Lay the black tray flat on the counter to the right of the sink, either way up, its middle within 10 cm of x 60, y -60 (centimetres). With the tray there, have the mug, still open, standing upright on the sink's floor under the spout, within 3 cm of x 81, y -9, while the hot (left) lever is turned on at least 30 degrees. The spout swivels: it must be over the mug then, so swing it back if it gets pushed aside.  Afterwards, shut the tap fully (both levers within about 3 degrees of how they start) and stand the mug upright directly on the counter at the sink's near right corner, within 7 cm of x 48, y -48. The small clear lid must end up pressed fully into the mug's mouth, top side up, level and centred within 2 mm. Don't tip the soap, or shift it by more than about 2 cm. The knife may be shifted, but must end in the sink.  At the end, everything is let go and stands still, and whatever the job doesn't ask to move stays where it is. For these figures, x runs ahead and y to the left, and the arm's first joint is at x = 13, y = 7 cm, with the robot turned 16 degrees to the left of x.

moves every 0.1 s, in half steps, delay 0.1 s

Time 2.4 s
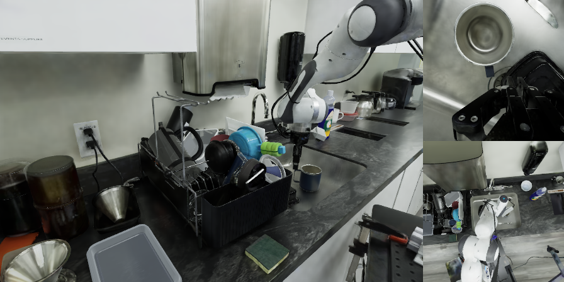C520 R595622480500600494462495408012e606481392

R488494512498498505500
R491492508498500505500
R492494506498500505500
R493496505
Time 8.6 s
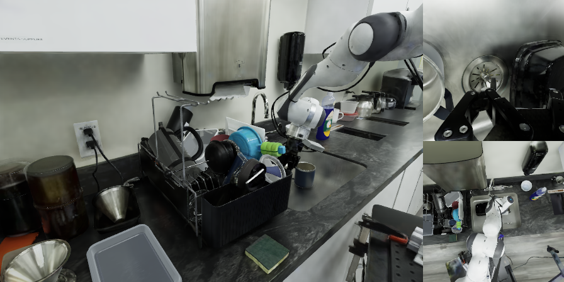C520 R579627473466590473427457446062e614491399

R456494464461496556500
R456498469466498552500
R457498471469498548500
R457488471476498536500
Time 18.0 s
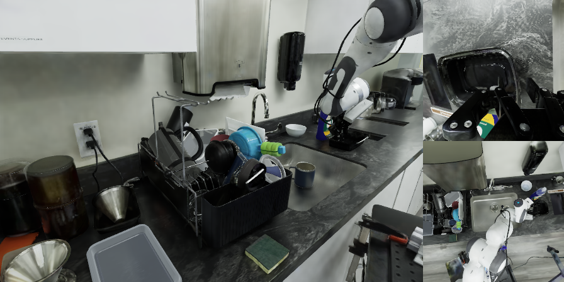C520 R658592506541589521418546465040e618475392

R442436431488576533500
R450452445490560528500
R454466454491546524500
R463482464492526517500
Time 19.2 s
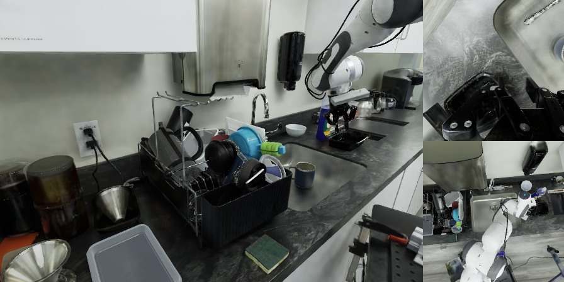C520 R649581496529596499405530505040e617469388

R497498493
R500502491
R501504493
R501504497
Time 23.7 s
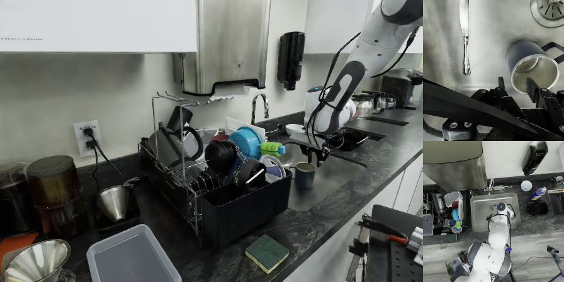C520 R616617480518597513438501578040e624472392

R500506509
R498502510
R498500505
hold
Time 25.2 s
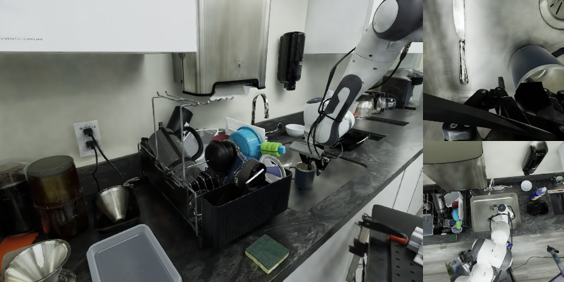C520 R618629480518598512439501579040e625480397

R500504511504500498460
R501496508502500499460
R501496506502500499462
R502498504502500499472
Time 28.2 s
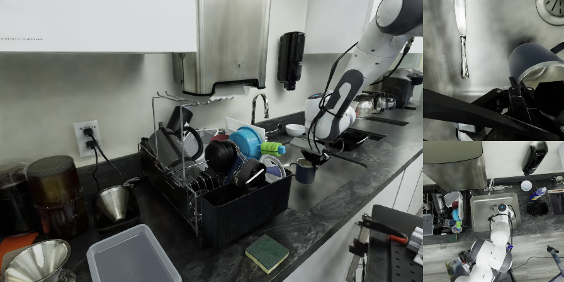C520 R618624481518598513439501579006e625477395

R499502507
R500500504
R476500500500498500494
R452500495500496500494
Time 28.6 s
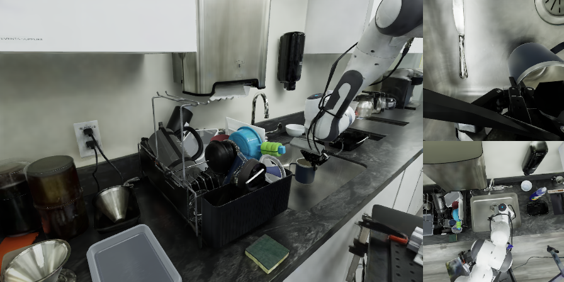C520 R618624482518597513438501579006e625478395

R414502487500492500494
R385502482501488497494
R366502477501488497494
R359500476500488496494
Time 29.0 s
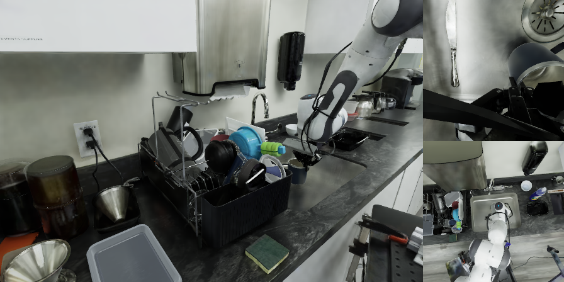C520 R606625481515598514434499575006e621478395

R362500477500490496494
R369500480502490495494
R380504484502492495494
R389506485502492495494
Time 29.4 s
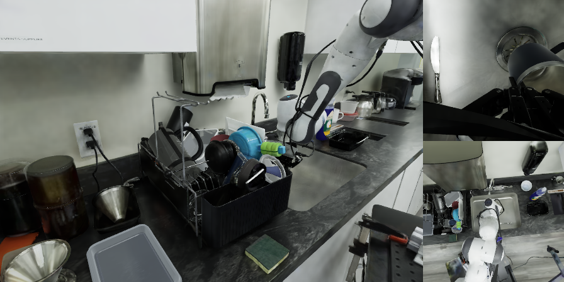C520 R583625477514598515428499569006e612479393

R423518492502496495494
R453528496
R484536503502502495494
R500538504502502495494
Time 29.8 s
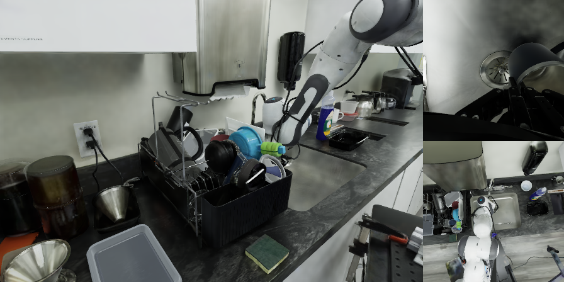C520 R569627474513598515425499566006e606482393

R507528506502502495494
R505514507504502494494
R505506507505502496493
R506506504504502494494
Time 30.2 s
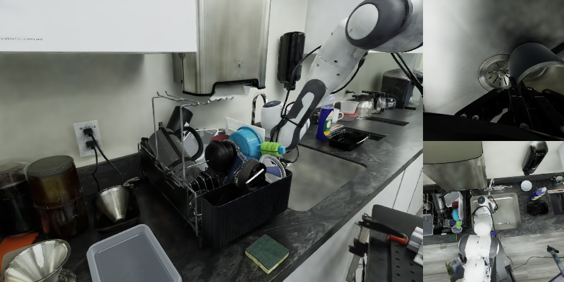C520 R569630475513598515425500566006e605485394

R507506501504502494533
R507506501504502494533
R507506501502502495532
R504504500503502497524
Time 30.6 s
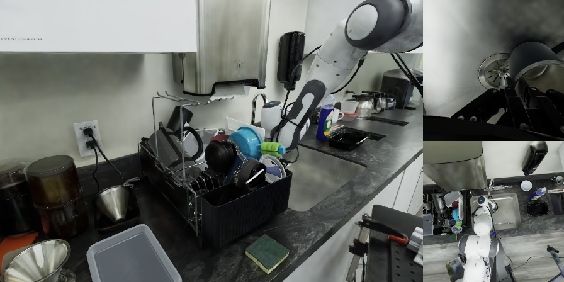C520 R569630475514598516425500567020e605486394

R504504498501500497515
R503502497501500497507
hold
hold
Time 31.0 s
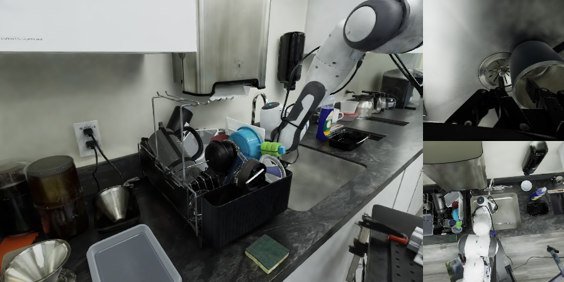C520 R569631475515597517426500567040e604486394

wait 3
R498480494
R494460492
R483430490502500506500
R472404486504500509500
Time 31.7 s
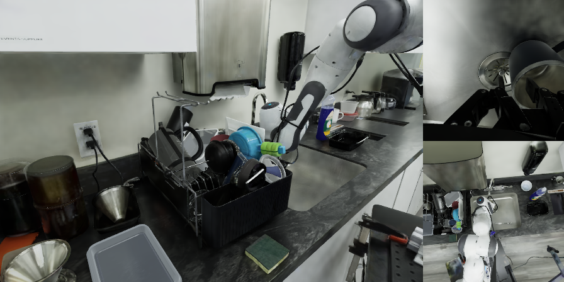C520 R569630476515597517426500567040e604485393

R446382486510498524495
R426368486516498537495
R413376494521496548493
R412388499521496554500
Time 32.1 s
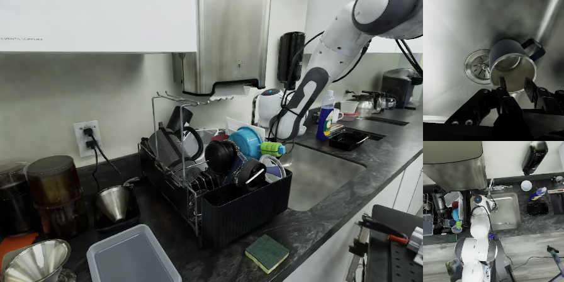C520 R559615478505597525425487565035e605478390

R414410507522496556500
R413424516522498556500
R412436523522498556500
R409442531524498555500
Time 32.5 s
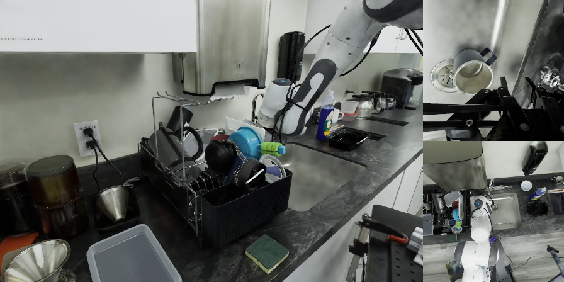C520 R545602482479591537430460559033e608473388

R408450535523498553500
R413456540522498551500
R431466541518500542500
R445474539515500535500
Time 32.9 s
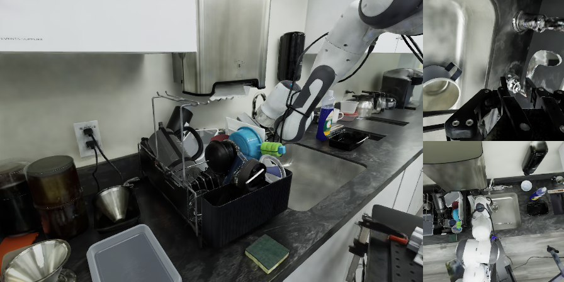C520 R532594485458578546441438552033e608476390

R465480530508502525500
R480484524505504517500
R492484521504504514500
R497484519503504512500
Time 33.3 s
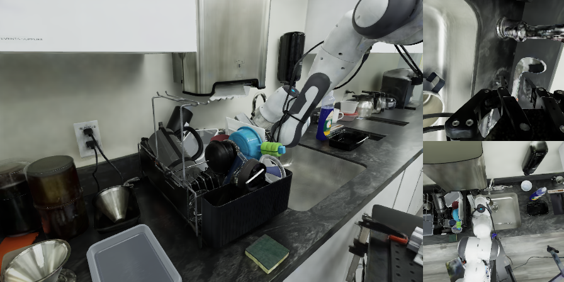C520 R526593487451573548446431549033e607481393

R498484516502504510500
R499486513502504510500
R500490511503502507500
R501496506
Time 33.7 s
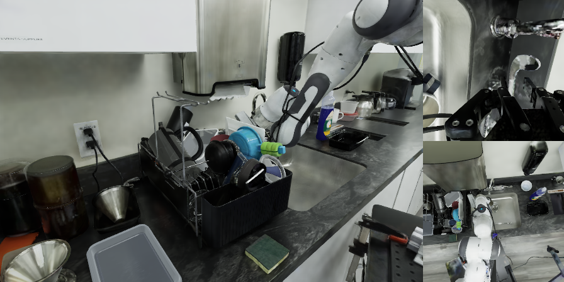C520 R526592489449571549449429549033e608481393

hold
hold
hold
hold
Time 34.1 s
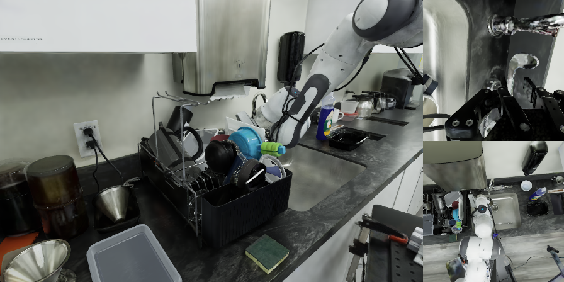C520 R526592489448570550451428549033e608482394

hold
hold
hold
R496510511
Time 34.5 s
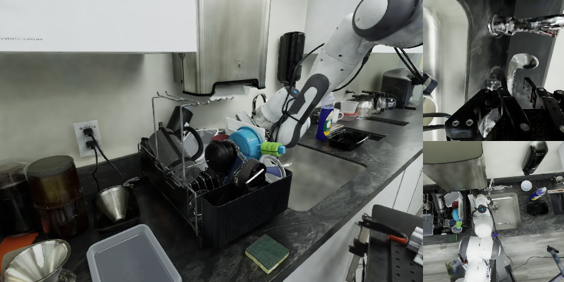C520 R526592489448569550450428548033e608483394

R492522521
R485534531
R480544535
R476548536
R474548535
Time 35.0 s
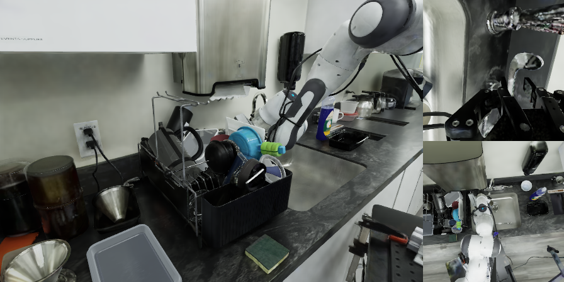C520 R524595492448569550451427548033e607487396

R475540533
R478534529
R485524522
R491516515
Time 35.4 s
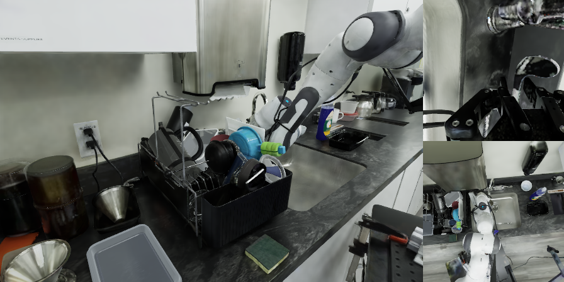C520 R521600496447569550451427548033e606494398

R502516504
R510520493
R515520485
R522520480
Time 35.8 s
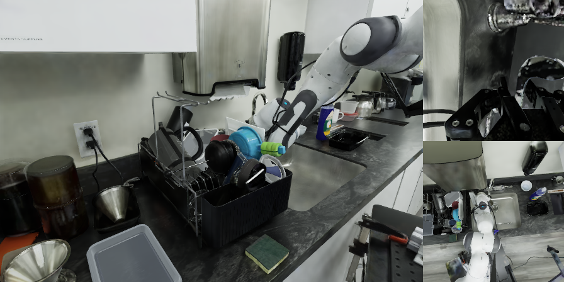C520 R520602497447569550451427548033e606497399

R529514477
R534512472
R541512469
R549510468498500494500
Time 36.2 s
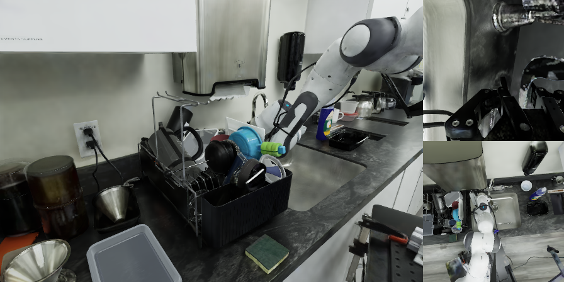C520 R522603496447568551452426547033e606497399

R558510468495502493500
R565510470494502492500
R569508472494502492500
R571508473494502492500
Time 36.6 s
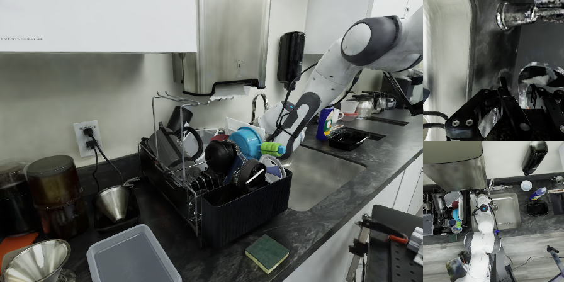C520 R524603495446567551452426546033e607496399

R564508477494502492500
R556510478494500492500
R541504480494500492506
R534500483494500492506
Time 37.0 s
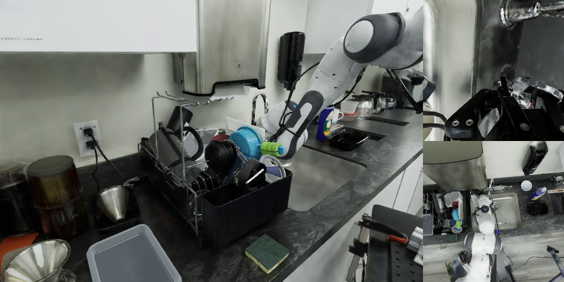C520 R527603495446567551452426547033e608494399

R530492483494500492505
R524482485495500493500
R532474478495500493500
R537468471495500493500
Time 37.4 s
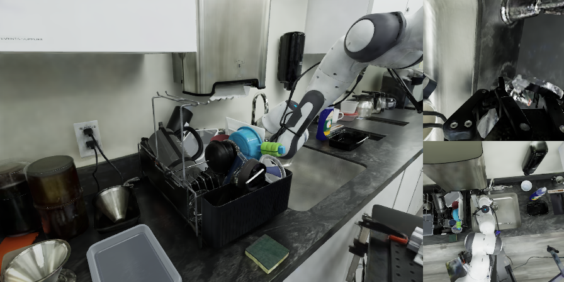C520 R528602495447567551452426547039e609494399

R542466460495500493500
R546466456495500493500
R548470451495498493495
R551472447496498495495e525434478
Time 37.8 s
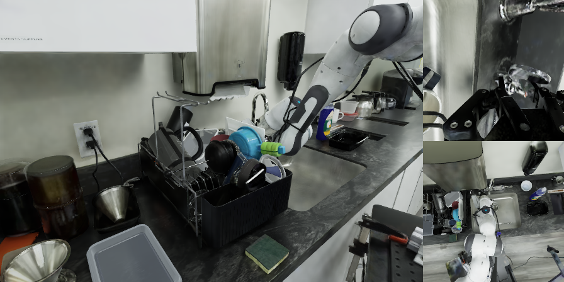C520 R531599494448568551452427548039e611489398

R549474446497498497493
R547476447
R535480454
R524482464
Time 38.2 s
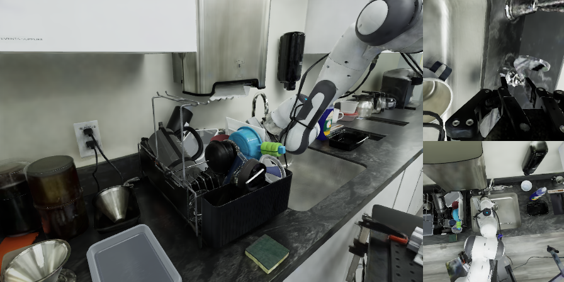C520 R536597490448569551451427548032e613485396

R515484469
R511486476
R510486478
R510486478
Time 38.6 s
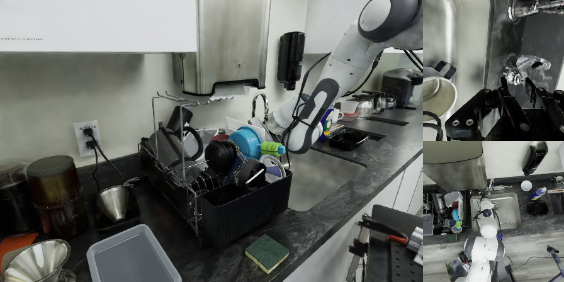C520 R537597488448569550451428548032e614483396

R509488481
R510490487
R508496492
R506500498
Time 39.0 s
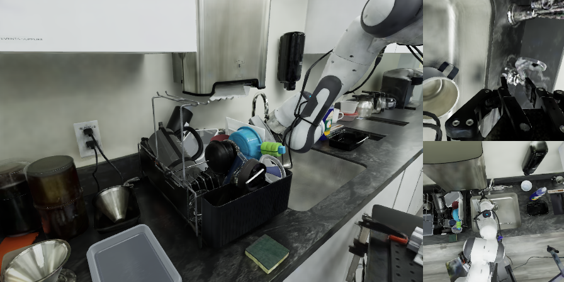C520 R538595486448569550450428549032e614480395

hold
R499504503
R497502503
R497502503
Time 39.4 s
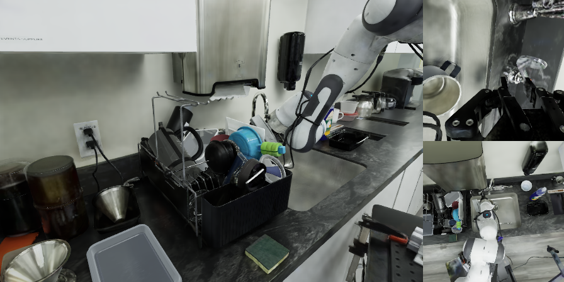C520 R539595485448570550450428549032e614479394

R495502504
R495502504
R495502504
R495502504
R495502504
R492504506500502500490
R488508507500500500490
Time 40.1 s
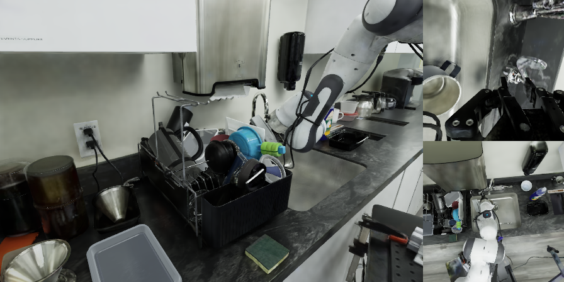C520 R539595485448570550450428548031e614480394

R484512509500500500482
R481516511500500500490
R479518511500500500481
R477520512499502498490
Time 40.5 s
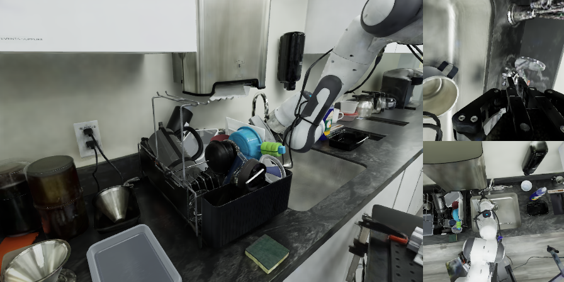C520 R538595486448569550450428548012e614480395

R469518514499502498488
R462516514
R456514519
R453512522
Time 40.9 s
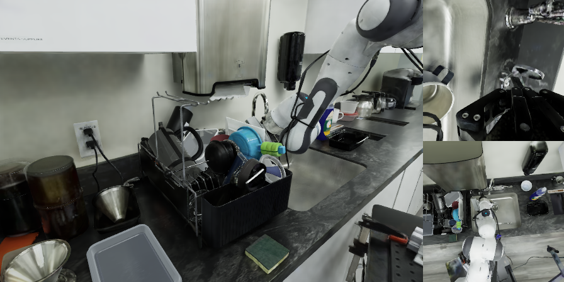C520 R534596487447569550449427547000e611483395

R451512528
R448510531
R454510531
R461510530
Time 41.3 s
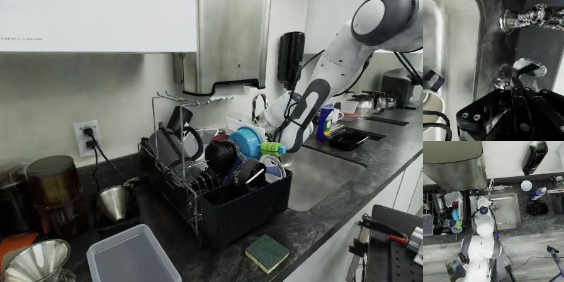C520 R528596489448569550449428547000e609485395

R468510527
R472510525
R474508525
R475508522
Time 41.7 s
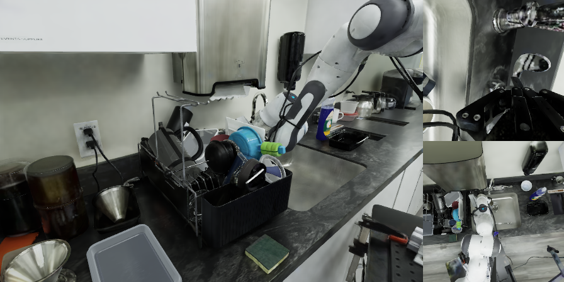C520 R525596492448569550449428547000e607487396

R480508520
R481508517
R481508517
R481508517
R492502508
R501498497
R510494489
R519490479
R519490479
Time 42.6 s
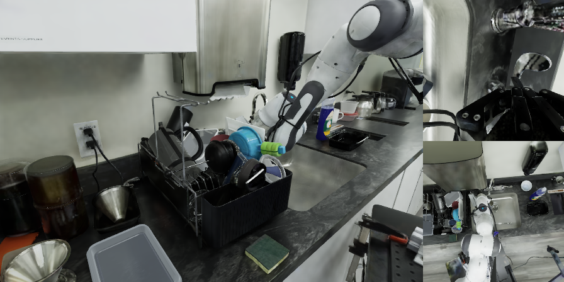C520 R525596492448569550449428547000e607488396

R518492481e512476493
R515492485e510478493
R512494486
R509494485
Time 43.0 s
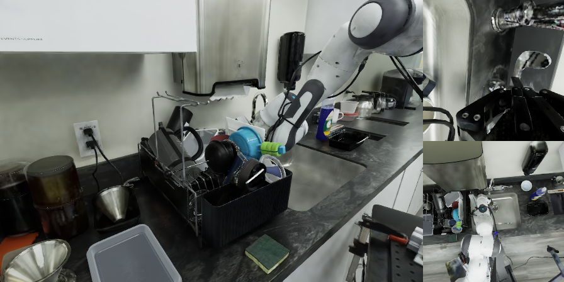C520 R526596492448569551450428548000e608487396

R512496486
R510496489
R507496491
R502498495
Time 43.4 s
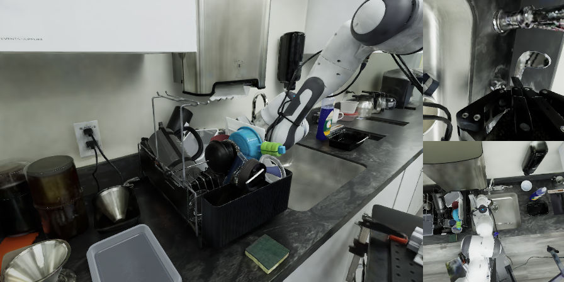C520 R527596490449569550450428548000e608485395

hold
hold
R499502503
R500502504
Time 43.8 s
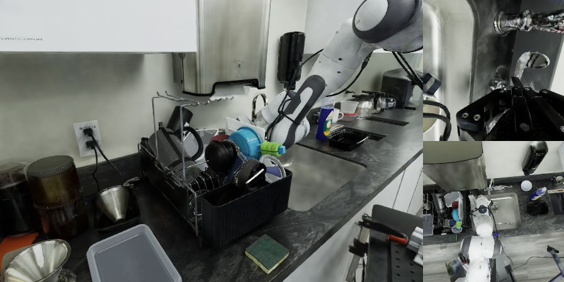C520 R527595490449570550450428548000e609484395

R500502504
R500502504
R499502503
R499502503
R499502503
R518510492493500490514
R539516483488502481508
R575524463477502462521
R606528443469504448512
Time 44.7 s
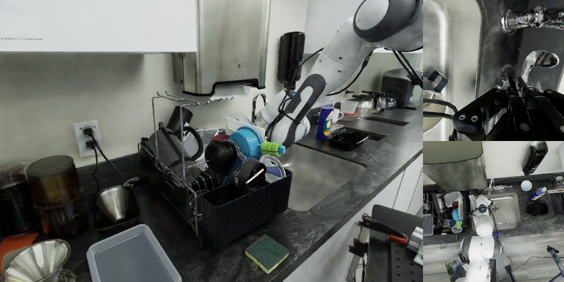C520 R530598489453575547446434552011e609482394

R627532432465504439526
R632534428466504436518
R626546433469504439517
R614558442472502440511
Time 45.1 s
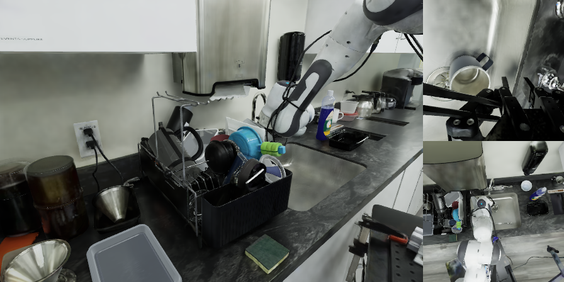C520 R547605481479593532432463563033e610474390

R599570457479502446500
R587578473483502451500
R563566495490500463500
R543558510496500471500
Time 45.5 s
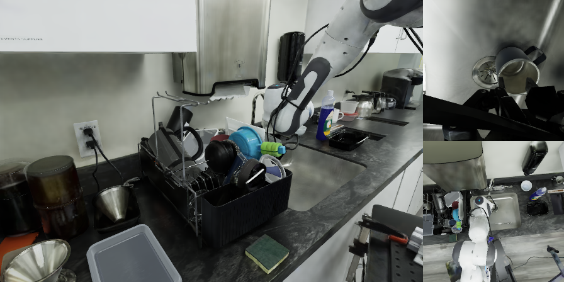C520 R563614471505598517426493567039e606473387

R523540518501500482500
R510526522504500489500
R501514523506500493500
R499508522507500495500
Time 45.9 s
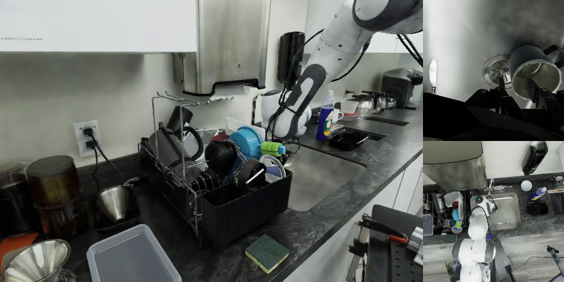C520 R567619470513598513426501567039e603476388

R500506520507500495500
R500508520507500495500
R500508515505502496500
R498508510
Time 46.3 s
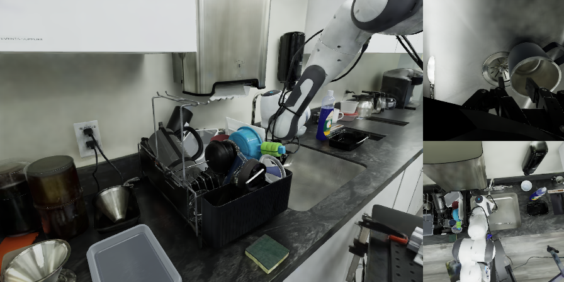C520 R567619472514598515426501567039e603477388

R498506505
hold
hold
hold
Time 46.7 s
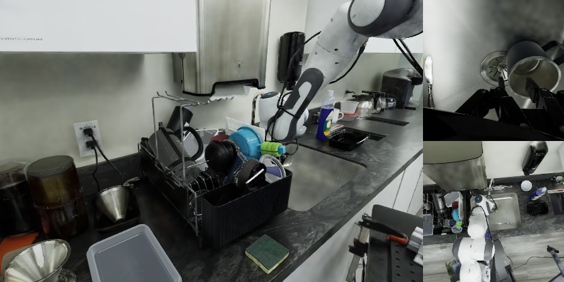C520 R567621473515598516426501567039e602478389

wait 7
R503510492
R508524488
R510540489
R510552493
R507554501
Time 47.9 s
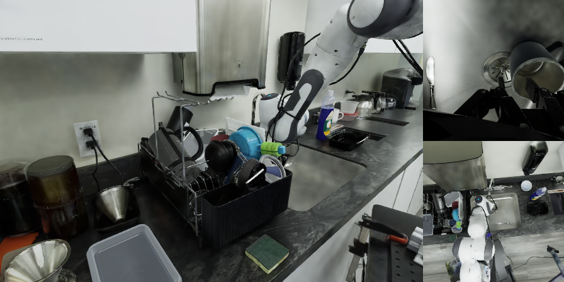C520 R568623472516597515426502568039e601479389

R501550508
R497536512503498503500
R494522516506498504500
R489512516506498504460
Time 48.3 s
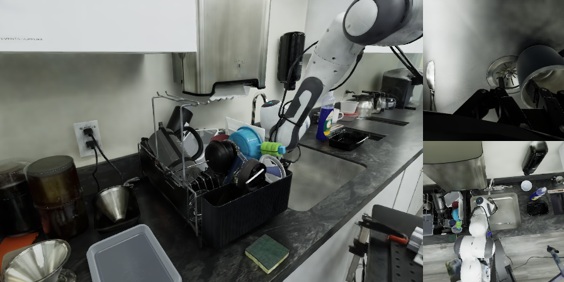C520 R570629471517598514426503568039e601482391

R490506513506498504460
R490506511503498503462
R491508510503498503472
R496494506503498503481
